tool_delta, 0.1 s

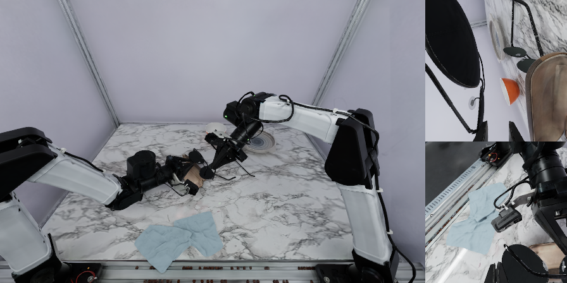R 14 386 344, -65 58 -49, -55 8 83, 2. L -76 452 412, 73 22 65, -29 96 0, 21. Camera 571, 1 64 77, 100 -1 0

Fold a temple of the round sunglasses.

R500500500500500500498 L500500500500500500493
